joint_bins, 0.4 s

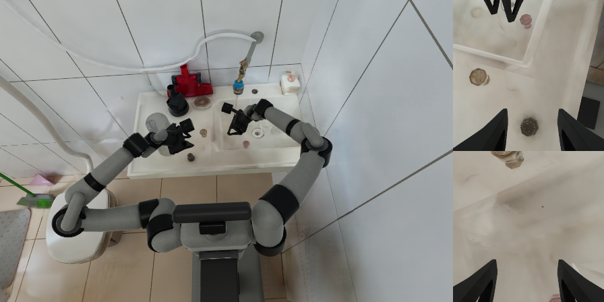R joints -76 39 -77 -82 56 32 -48, 485 -61 56, 0 58 -82, 93 -30 -22, 48. L joints 32 103 87 -146 93 49 -39, 357 107 184, 28 -60 -75, -95 -30 -11, 39. Camera -142 -41 1028, 47 1 -88, -3 -100 -2

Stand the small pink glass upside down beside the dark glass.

137 146 106 137 63 67 123 141 128 128 128 128 128 128 128 112
